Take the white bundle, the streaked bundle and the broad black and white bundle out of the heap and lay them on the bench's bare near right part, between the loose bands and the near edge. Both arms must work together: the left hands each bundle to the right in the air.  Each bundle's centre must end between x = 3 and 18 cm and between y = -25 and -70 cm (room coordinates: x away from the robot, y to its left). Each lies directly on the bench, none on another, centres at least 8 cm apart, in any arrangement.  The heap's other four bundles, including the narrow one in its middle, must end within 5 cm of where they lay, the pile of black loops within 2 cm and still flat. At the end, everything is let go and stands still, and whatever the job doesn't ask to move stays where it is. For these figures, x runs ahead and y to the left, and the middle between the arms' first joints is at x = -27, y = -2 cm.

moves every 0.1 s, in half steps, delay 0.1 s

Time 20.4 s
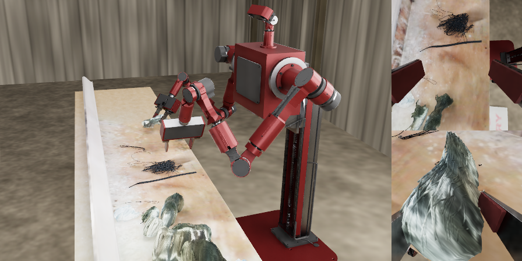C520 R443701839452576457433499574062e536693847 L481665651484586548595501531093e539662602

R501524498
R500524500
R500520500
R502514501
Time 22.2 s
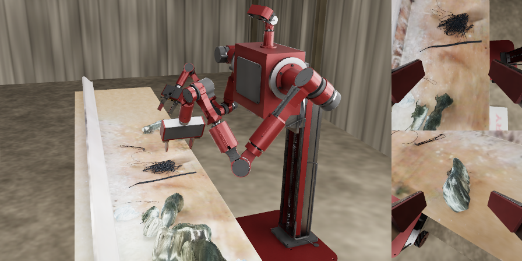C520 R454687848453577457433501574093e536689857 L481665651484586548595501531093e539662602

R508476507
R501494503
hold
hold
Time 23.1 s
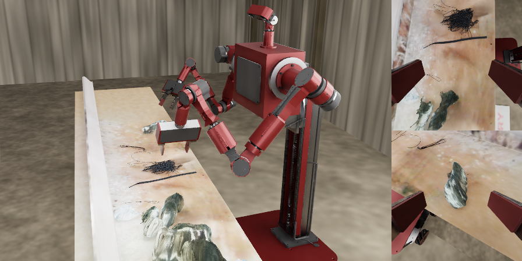C520 R455682849452577457433500574093e534687860 L476667645483588545595502531093e539661601

L440534395487498502500e493480485
L446540385487498500500e493478483
L455544377486500497500e492476480
L468548371484502496500e492476480
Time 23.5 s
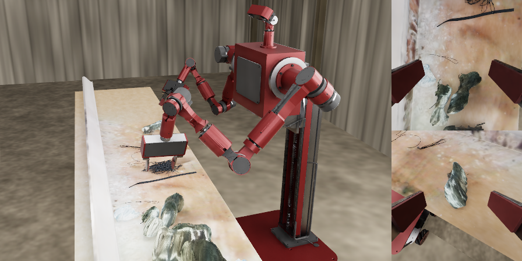C520 R455682849452577457433500574093e534687860 L464675622483591536595506530093e537657597

L483546377487506495500e493476483
L495546385490508492500e493476483
L504544400492508493500e495478485
L511540417494508494500e496484488
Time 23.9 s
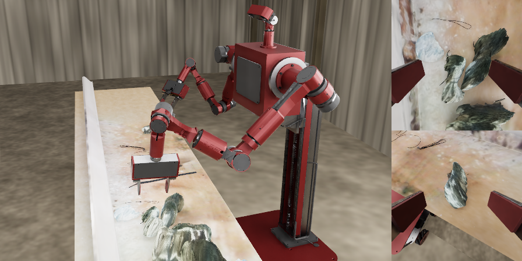C520 R455682849452577457433500574093e534687860 L461686596488595528597504524093e536652593

L516532433496508492500e497484490
L513522454498506495500e496488492
L507512475e499494496
L503504491e501498498
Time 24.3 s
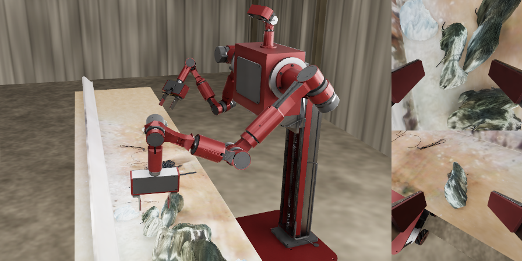C520 R455682849452577457433500574093e534687860 L463692583494596526598501520093e535649592

hold
hold
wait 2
L499506497498502499500
L497510497
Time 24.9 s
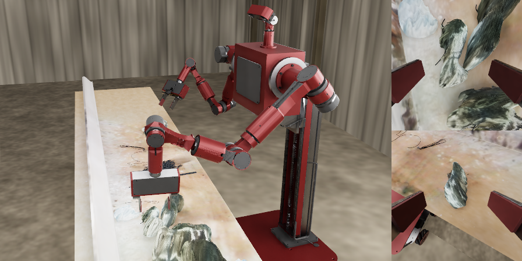C520 R455682849452577457433500574093e534687860 L464693582494596526598501519093e535649591

L498516495
L498520493500502500500
L498522493
L498524495
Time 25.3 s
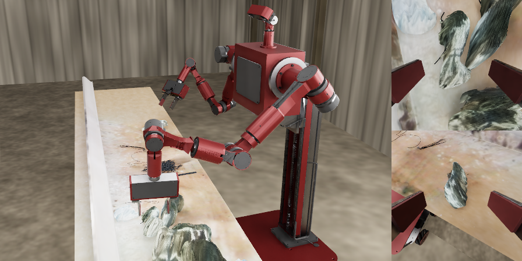C520 R455682849452577457433500574093e534687860 L463696581494597525598501518093e536649591

L499524497
L500524500
L502524501
L500524500
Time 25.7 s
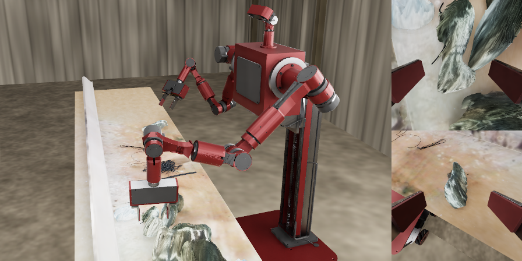C520 R455682849452577457433500574093e534687860 L462701580494597526598501518093e536650591

L499526502
L502524501
L500524500
L500524500
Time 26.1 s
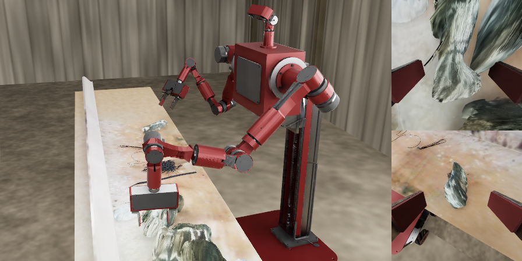C520 R455682849452577457433500574093e534687860 L462706580494597525598501518093e537652591

L500518500
L500514500
L500506500500500500460
L500502500501500498460
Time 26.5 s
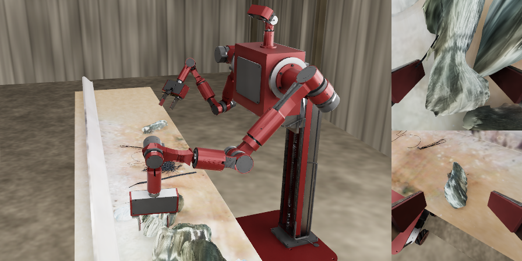C520 R455682849452577457433500574093e534687860 L462710580494597525598501518081e538652591

L502502501501500498460
L500500500500502500460
L500500500500500500460
L500498500500500500460
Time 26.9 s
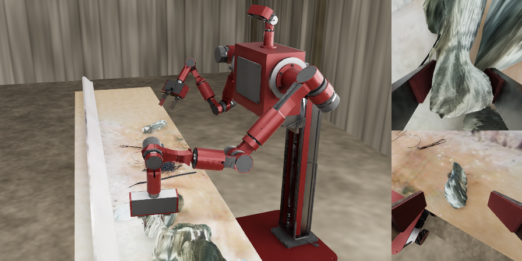C520 R455682849452577457433500574093e534687860 L463711580495597526598500518054e537652591

L500500500500500500460
L500488500
L500474500
L500450500
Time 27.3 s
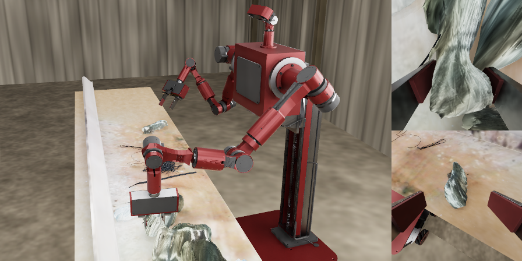C520 R455682849452577457433500574093e534687860 L463709580495597526598500518054e537651591

L500432500
L498424499
L500426500
L498444499
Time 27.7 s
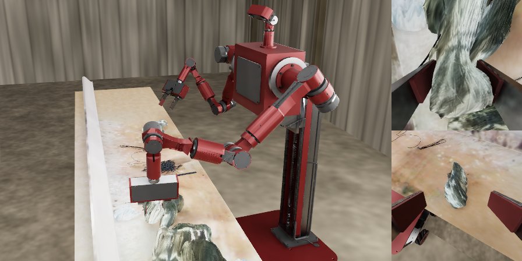C520 R455682849452577457433500574093e534687860 L463695580496597525598500518054e535648590

L498464499
L500482500
L500496500
hold
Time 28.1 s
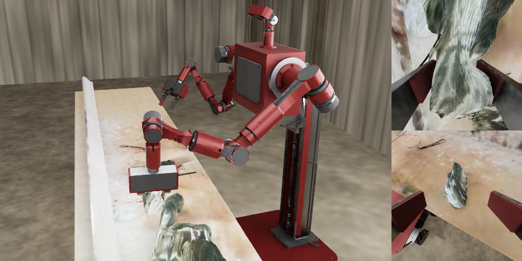C520 R455682849452577457433500574093e534687860 L463689580495597525598500518054e534645590

hold
L499498504e499502502
L493496514497498501490e501504504
L487496529493494502490e500510506
L483494547493494502490e501512509
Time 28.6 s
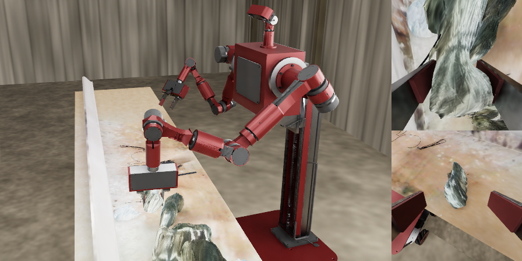C520 R455682849452577457433500574093e534687860 L462687581494597523598501520054e534645590

L481494565493494502490e500514513
L482494581493492502490e500516517
L485496599494492504490e501520520
L494498617496494505490e503524520
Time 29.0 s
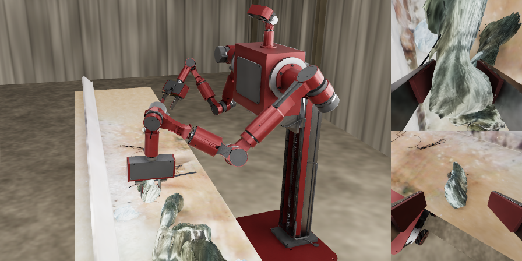C520 R455682849452577457433500574093e534687860 L458686597491598518596504527053e534648593

L504500631499496504490e502522524
L516504638501496503490e502522524
L529506642502498501490e502522524
L541508640504500499490e503522527
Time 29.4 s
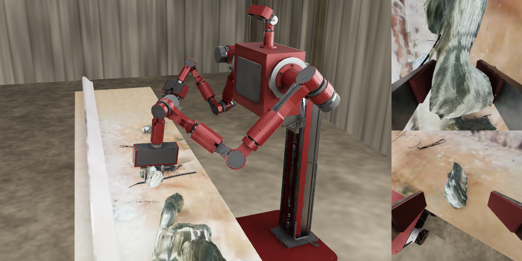C520 R455682849452577457433500574093e534687860 L460686625488598517595506531053e534653598

L552508634507500498490e504522525
L558508623508500496490e504520523
L558508604508502496490e503518520
L552506585506502496490e505514517
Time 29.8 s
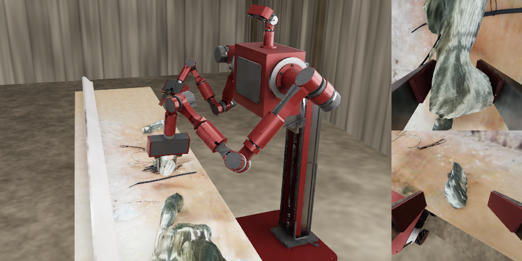C520 R455682849452577457433500574093e534687860 L471688653489597522595503532053e535658603

L541504562e502510513
L526502535503502499490e502506507
L509502512e502502501
hold
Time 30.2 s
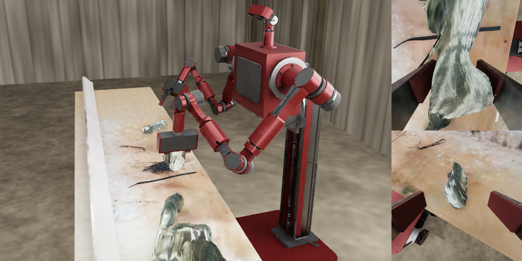C520 R455682849452577457433500574093e534687860 L478688665491597524595501531053e535660605

hold
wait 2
R498502493499498502500e499502496
R491504478496496501500e495504490
R483504453494492500500e485506484
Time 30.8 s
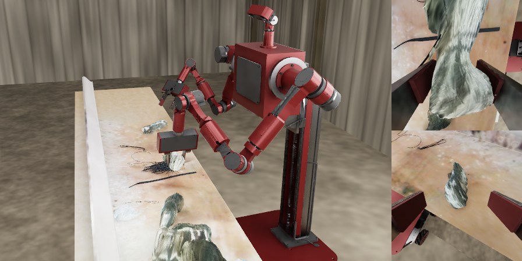C520 R455683848452576456432500574093e533687859 L478688665491597525595501531053e535660605

R475506429491486501500e478510473
R468506407487482502500e471512464
R464504387484480503500e464512457
R463500367484476503500e459512449
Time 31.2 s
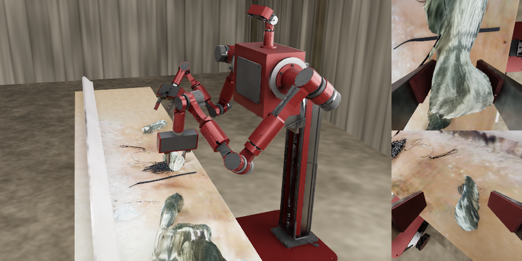C520 R449684831457572445425505566093e528689853 L478688665491597525595501531053e535660605

R466494354485474501500e451510446
R469488338484470503500e447506440
R479484324484468503500e447504436
R487478319487466502500e443500435
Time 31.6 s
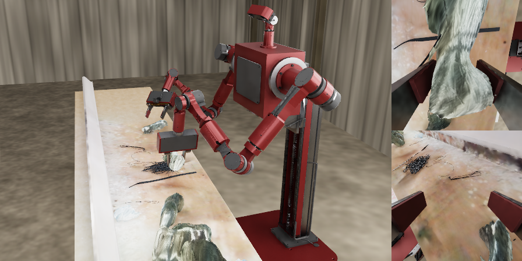C520 R442682798470564429413511547093e518691841 L478688665491597525595501531053e535660605

R498472310489464502500e437494433
R509468312490464505500e438490431
R521468318492464504500e440486431
R532468322496464505500e436480434
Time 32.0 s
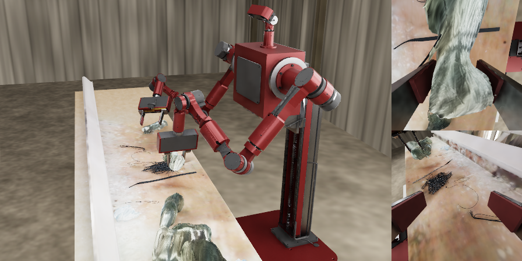C520 R443677758489557419403512521093e505690827 L478688665491597525595501531053e535660605

R541472334500466506500e440476438
R549478347502468505500e443472439
R554482362505470508500e446468442
R555490377507472509500e449466447
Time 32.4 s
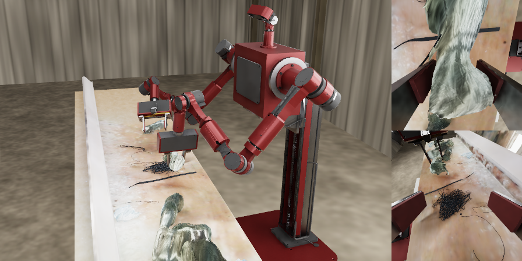C520 R452672723508558419400509496093e493684814 L478688665491597525595501531053e535660605

R551496393508474507500e451464453
R550504410510478508500e456464457
R545508423511482510500e461466460
R538510437511484510500e465468466
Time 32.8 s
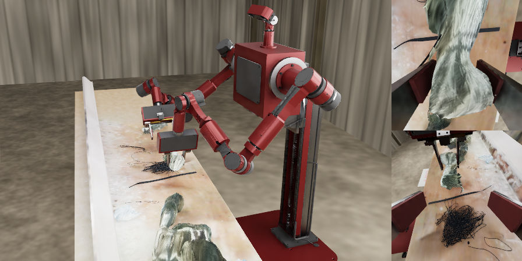C520 R464673701519564426402504479093e483677804 L478688665491597525595501531053e535660605

R530512451510486508500e472470473
R521510465506490506500e480478480
R515508476505494504500e486484486
R509506486e491490490
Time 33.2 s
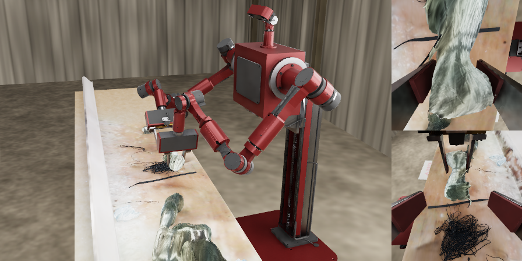C520 R470675691521570432405500470093e478672799 L478688665491597525595501531053e535660605

R502502494e497496497
hold
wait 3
R502508490501498503500
R502514482
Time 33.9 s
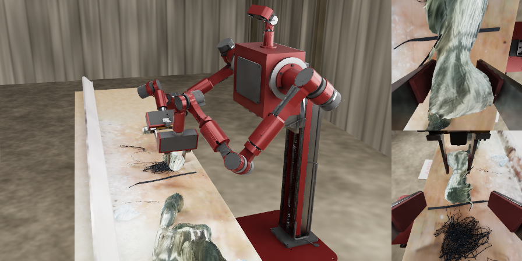C520 R471676690522571433405500469093e477671798 L478688665491597525595501531053e535660605

R505516481500496500500
R503518480
R502510488
R503510491e516510485
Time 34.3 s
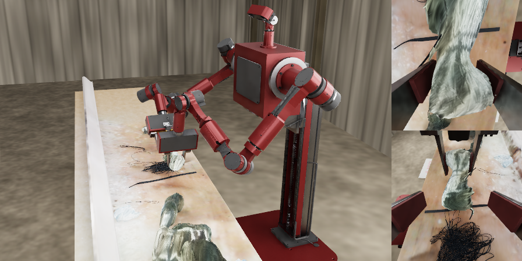C520 R471679686523571433405500467093e478671795 L478688665491597525595501531053e535660605

R504514489e519512482
R507512488
R505512487
R502512488
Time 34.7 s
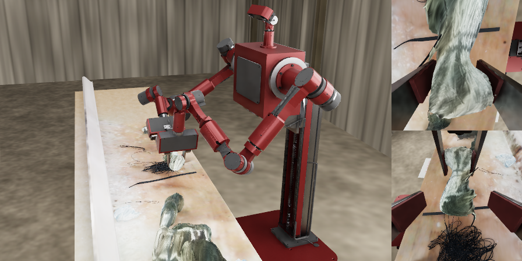C520 R472681683523571433405500467093e480673792 L478688665491597525595501531053e535660605

R503510491
R503508492
R502506494
R502506494
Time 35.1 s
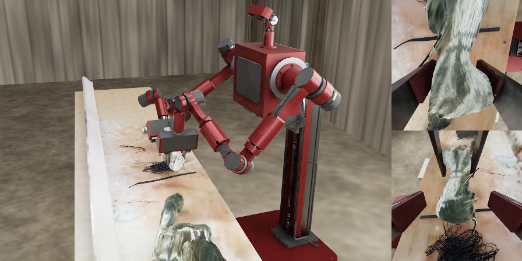C520 R473683681523571433405500467093e481673791 L478688665491597525595501531053e535660605

R502508494e513506488
R502508494e516508486
R505506493
R502504494
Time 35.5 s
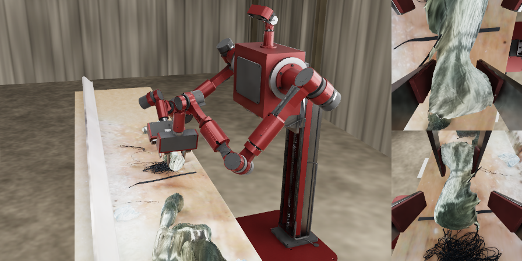C520 R473685680523571433405500467093e483674790 L478688665491597525595501531053e535660605

R501504496
R501506496
R501506496
R501504496
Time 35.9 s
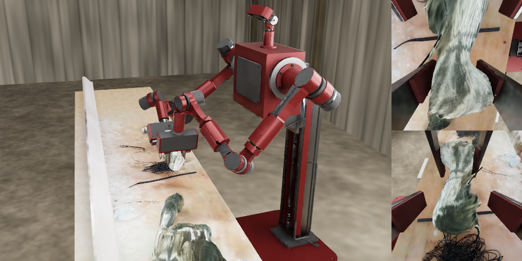C520 R473685679523571433405500467093e484674789 L478688665491597525595501531053e535660605

R502504494
R502504494
R501504496
R501506496
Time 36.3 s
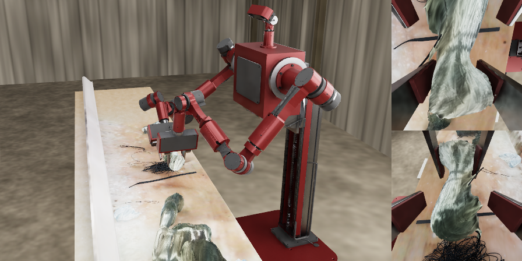C520 R474686678523571433405500468093e484675789 L478688665491597525595501531053e535660605

R501506496
R501504498
R501502498500500500460e509504493
R500500500500500500460e507502492
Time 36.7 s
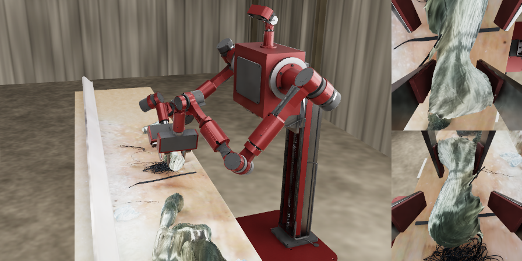C520 R474687677523571433405500467081e485675788 L478688665491597525595501531053e535660605

R502500501500500500460
R500500500500500500460
R500500500500500500460
R500500500500500500460
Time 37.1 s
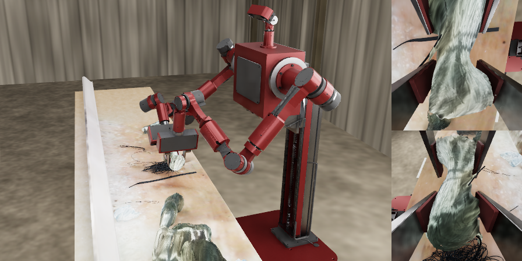C520 R474688677523571433405500468051e486675788 L478688665492596525595500530053e535660605

R500500500500500500460
hold
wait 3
L500500500500500500526
L500500500500500500526
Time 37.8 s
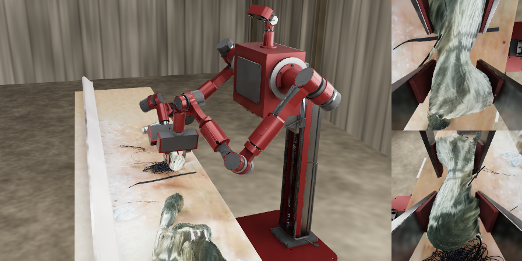C520 R474688677523571433405500468051e486675788 L478688665492596525595500531058e535660605

L500500500500500500515
hold
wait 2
L501484496
L503468491
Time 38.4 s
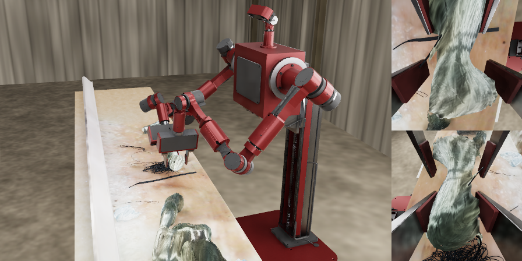C520 R474688677523571433405500468051e486675788 L478688665492596525595500531079e535659605

L505442485
L507422479
L507418475500500500482
L506420472500500500482
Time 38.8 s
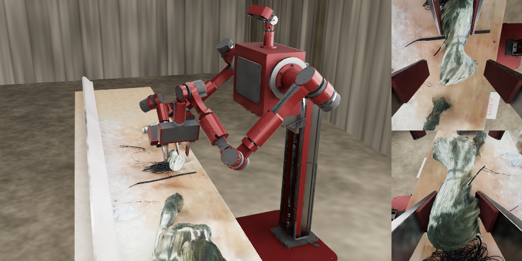C520 R474688677523571433405500468051e486675788 L480675661492597525595500531073e532654604

L506440477499500502494
L506460483
L503480492
L499494497
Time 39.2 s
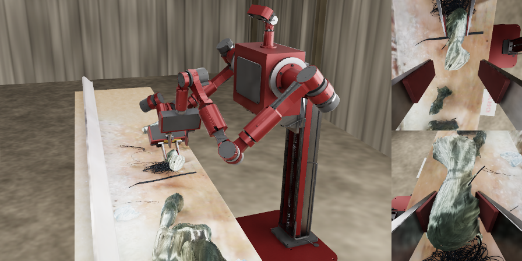C520 R474688677523571433405500468051e486675788 L481664658491596525595501531062e528647602

hold
hold
R499500504e503504503
R498496512495506496490e515514512
R493494525489514490490e531532526
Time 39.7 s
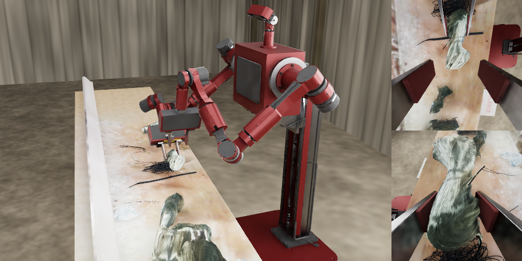C520 R474687678523570433405500468051e487677789 L481663658491596525595501531062e528647602

R484496543486520486490e546542538
R472498564485526484490e561550550
R464504589485532484490e574554559
R454514615486540484490e589556571
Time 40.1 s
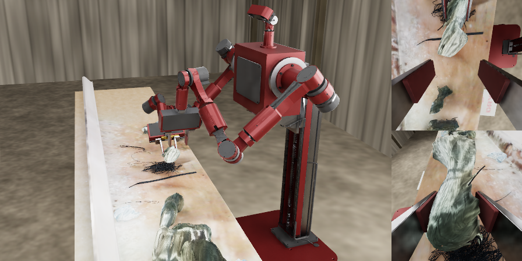C520 R470686689517560422402507484051e498685797 L481663658491596525595501531062e528647602

R449524641490546486490e599550580
R448534666494548487490e607544587
R453542689499550491490e612532591
R461546709505554493490e618522596
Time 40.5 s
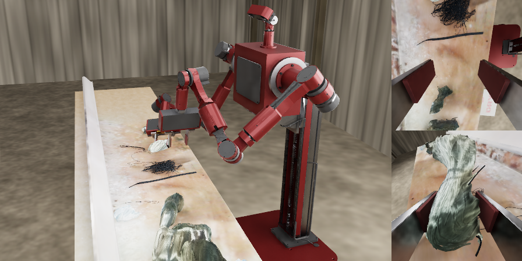C520 R458690721494553415403516517051e519695814 L481663658491596525595501531062e528647602

R476546719512552496490e617510595
R490538722518550498490e609496593
R504528712522546499490e603488586
R513516692523538502490e589480577
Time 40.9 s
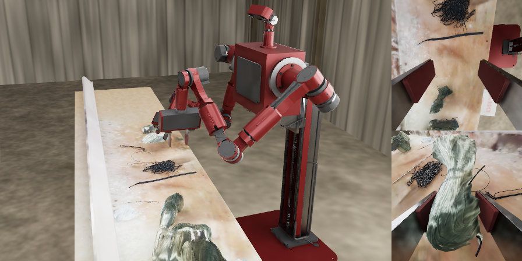C520 R453698767464561429417515554051e542697833 L481663658491596525595501531062e528647602

R520506669522530504490e577476570
R521500635520524503490e562476557
R517498595516518502490e543480541
R509498557510510502490e523488523
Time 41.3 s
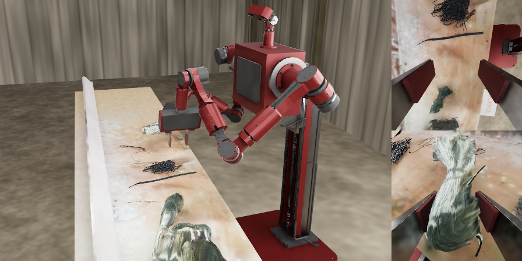C520 R457699800450569448431503572051e557693847 L481663658491596525595501531062e528647602

R505498521e510496508
hold
hold
hold
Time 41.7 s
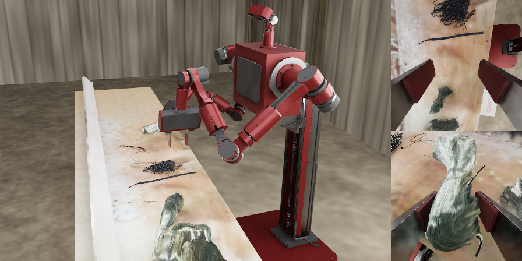C520 R457699805447570452433501574051e560691849 L481663658491596525595501531062e528647602

hold
R501506498
R500510500
R500518500
R500524500
R500524500
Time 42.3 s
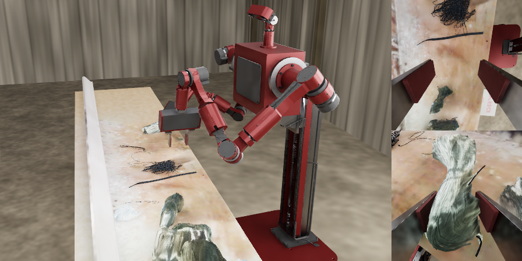C520 R457701805447570452433500574051e562691848 L481663658491596525595501531062e528647602

R500524500
R501524498
R501524498
R500520500
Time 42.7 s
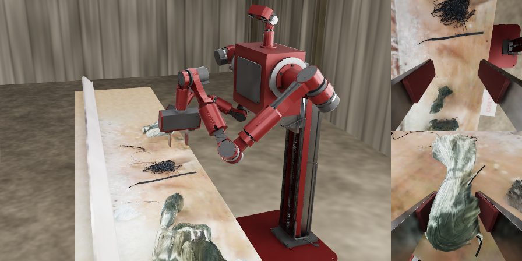C520 R457706805447570452433500574051e565691847 L481663658491596525595501531062e528647602

R500516500
R500508500500498500540
R502502501500498500540
R500500500500500500528
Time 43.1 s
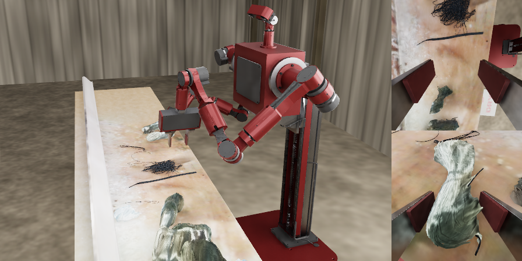C520 R457709805447570452433500574078e566691846 L481663658491596525595501531062e528647602

hold
hold
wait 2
R510484508
R519470518
